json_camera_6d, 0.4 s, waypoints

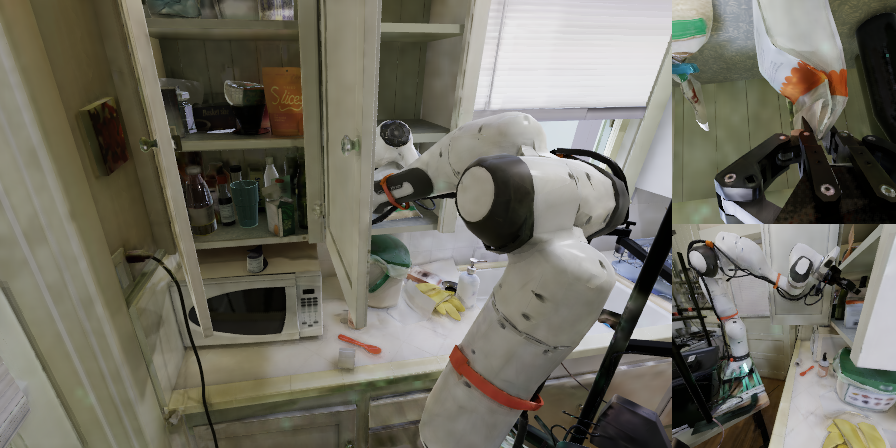R 68 -159 1064, -18 12 98, -98 -4 -18, 16. Camera 824, 0 -91 -41
{"arm": {"position": [0.068, -0.159, 1.064], "rotation": [-0.020, 0.991, -0.129, -0.983, -0.043, -0.180], "gripper": 0.016}}

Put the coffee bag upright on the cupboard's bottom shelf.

{"arm": {"position": [0.068, -0.160, 1.066], "rotation": [-0.016, 0.991, -0.131, -0.984, -0.039, -0.175], "gripper": 0.000}}
